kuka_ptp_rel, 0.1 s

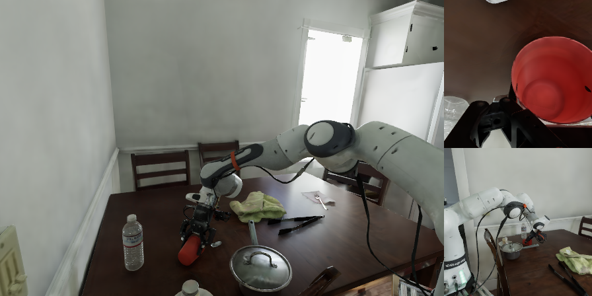R joints -29 66 35 -74 6 121 -113, 693 82 36, -12 61 -78, -98 -20 0, 70. Camera 175 569 590, 60 -77 -22, -78 -62 3

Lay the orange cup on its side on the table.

PTP_REL {A1 0.11, A2 -0.10, A3 -0.24, A4 -0.11, A5 0.16, A6 0.07, A7 -0.14}
GRIP(88.6)
